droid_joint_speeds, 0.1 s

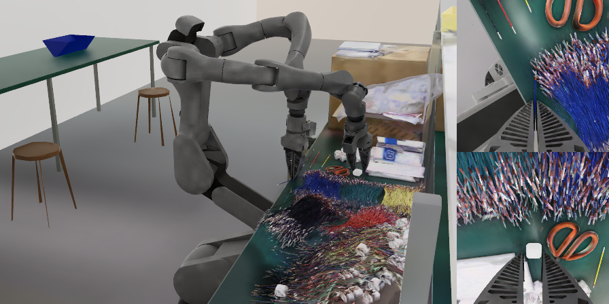R joints 1 7 -102 -36 -129 43 -50, 351 145 29, 8 37 -93, -98 22 0, 34. L joints -24 19 121 -116 130 -50 39, 128 15 14, 0 0 -100, 88 -47 0, 3. Base. Camera 534 -1839 797, -32 88 -34, 94 34 0

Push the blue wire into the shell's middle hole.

[-0.01, 0.00, 0.00, 0.01, 0.00, -0.01, -0.02, 0.73, 0.00, -0.01, -0.01, 0.00, -0.01, -0.02, -0.02, 0.98, -0.001, 0.006, 0.00]
